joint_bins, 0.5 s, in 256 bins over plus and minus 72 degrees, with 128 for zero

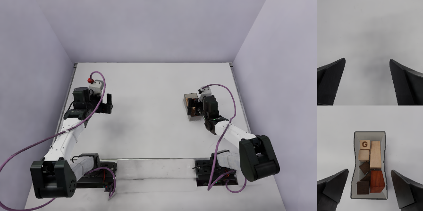R joints 14 69 24 15 5 3, 329 -236 95, 86 13 -50, 14 -99 0, 90. L joints 1 60 40 -19 12 6, 306 277 154, 76 -20 -61, -22 -97 5, 91. Camera -177 15 940, 51 -4 -86, -2 -100 3

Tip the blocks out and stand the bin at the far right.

128 143 120 151 128 128 254 128 128 128 128 128 128 255
